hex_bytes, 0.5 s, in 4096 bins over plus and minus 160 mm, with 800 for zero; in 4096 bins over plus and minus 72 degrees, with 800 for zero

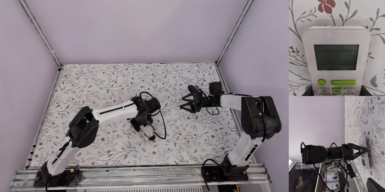R 209 741 448, -100 6 -2, 6 100 -1, 76. L -5 864 368, 5 100 5, -84 7 -54, 55. Camera 889, 1 83 55, 100 -1 0

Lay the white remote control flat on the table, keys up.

8018007FC8017F97FC2A68037EA7FF8057FF7FBD91
